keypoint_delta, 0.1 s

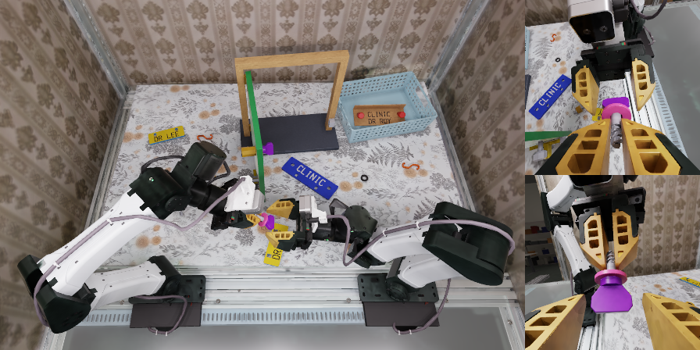R -2 727 288, -98 -16 7, 5 8 100, 54. L -37 694 289, 76 64 -8, -12 3 -99, 10. Camera 950, -3 87 49, 100 3 0

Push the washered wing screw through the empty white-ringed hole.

R499498498500498496501499505 L500500500501500510499500491
